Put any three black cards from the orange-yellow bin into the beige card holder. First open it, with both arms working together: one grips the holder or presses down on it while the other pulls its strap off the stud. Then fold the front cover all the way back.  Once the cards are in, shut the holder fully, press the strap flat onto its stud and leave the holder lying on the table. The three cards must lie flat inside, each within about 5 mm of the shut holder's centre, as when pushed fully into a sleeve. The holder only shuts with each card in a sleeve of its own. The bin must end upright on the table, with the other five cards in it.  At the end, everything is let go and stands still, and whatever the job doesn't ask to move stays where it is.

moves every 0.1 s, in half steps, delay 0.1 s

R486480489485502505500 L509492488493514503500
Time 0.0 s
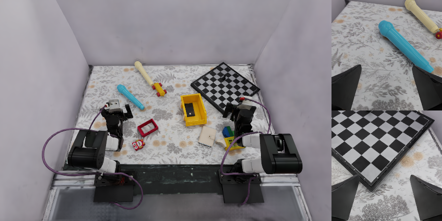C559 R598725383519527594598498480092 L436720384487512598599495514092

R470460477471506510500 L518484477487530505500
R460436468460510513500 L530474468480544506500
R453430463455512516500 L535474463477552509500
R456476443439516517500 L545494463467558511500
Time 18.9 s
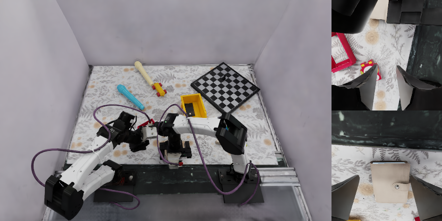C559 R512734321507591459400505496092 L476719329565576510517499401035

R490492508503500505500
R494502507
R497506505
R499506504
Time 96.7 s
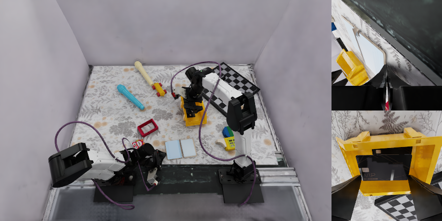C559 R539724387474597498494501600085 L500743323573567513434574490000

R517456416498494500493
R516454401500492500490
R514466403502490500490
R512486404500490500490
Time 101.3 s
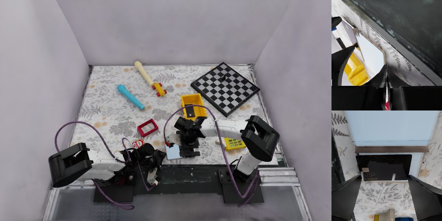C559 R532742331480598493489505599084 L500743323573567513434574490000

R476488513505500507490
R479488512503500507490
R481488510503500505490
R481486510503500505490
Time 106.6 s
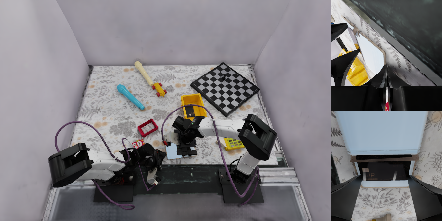C559 R529742333477597495489502599084 L500743323573567513434574491000

hold
hold
hold
hold
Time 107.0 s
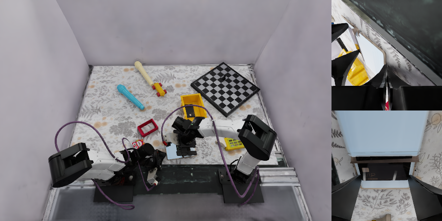C559 R528742333476597496489502599084 L500743323573567513434574491000

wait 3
R498496502
R498494502502500502490
R496494501
R496492501503500503490
R496492501
R496494501
R498494502
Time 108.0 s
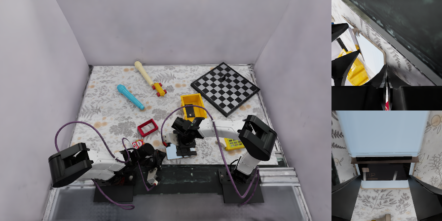C559 R528742333476597497488500599084 L500743323573567513434574491000

R498496502
R498496500
hold
hold
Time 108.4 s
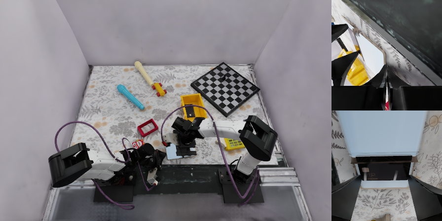C559 R528742333476597497488500599084 L500743323573567513434574491000

hold
hold
hold
R498502500
R496502499
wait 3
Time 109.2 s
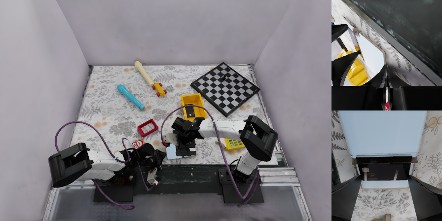C559 R527741333475597498488499599084 L500743323573567513434574491000

hold
R500504502
R500504502
R500504502
R502504502
R502504500
R502504500
R502504500
R502504500
R502504500
hold
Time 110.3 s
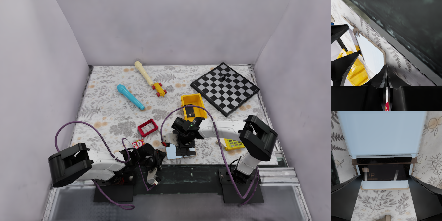C559 R527742333475597498488499599084 L500743323573567513434574491000

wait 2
R500500502
R498500502498500500490
R496500499
R492498498
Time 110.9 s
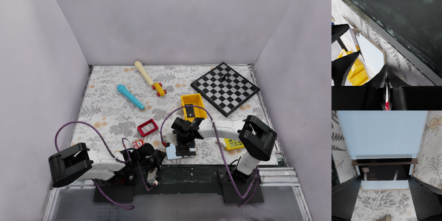C559 R527742333476597497488500599084 L500743323573567513434574491000

R492496500
R492496500
R492496500
R492496500
R492496500
R492496500
R492496500
R494496501
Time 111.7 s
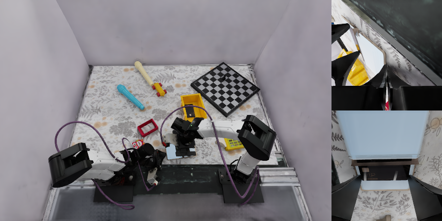C559 R527742333476597497488500599084 L500743323573567513434574491000

R494496501
R494496501
R494496501
R494496501
R496496499
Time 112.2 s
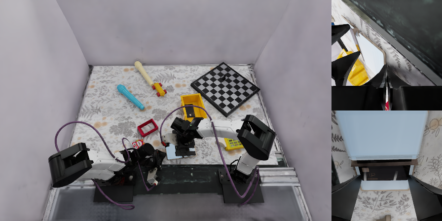C559 R527742333476597497489500599084 L500743323573567513434574491000

R496498499
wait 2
R500498498
hold
R502496498
R502496498
R502496498
R502496498
R502496498
R504496499
R504496499
R502496498
R502498498
R504498499
R504498499
hold
